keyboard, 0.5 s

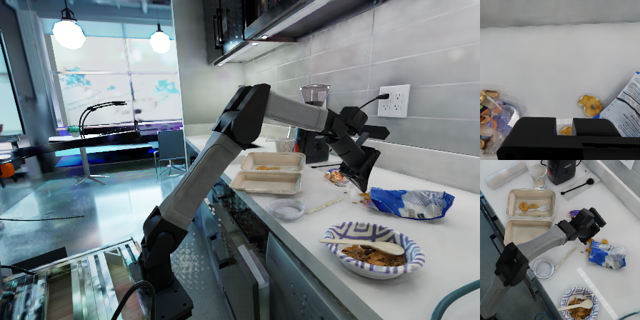R 351 264 665, 68 70 19, 27 0 -96, 0. Camera 283, -1 23 97, 100 4 0

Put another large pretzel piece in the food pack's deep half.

> a2 w4
